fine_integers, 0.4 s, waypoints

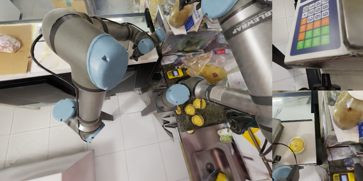R 377 -365 420, 48 -1 -88, 0 -100 0, 87. L 389 -92 44, 15 55 -82, 96 -26 0, 0. Camera -113 -3 746, 29 -12 -95, -15 -99 7
37730,-36460,41989,30407,-12,7687,8747,38882,-9236,4429,-21444,-16417,-6707,0

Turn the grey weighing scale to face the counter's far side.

37733,-36464,41992,30405,-12,7688,8752,38442,-9163,4370,-21334,-16328,-6844,3
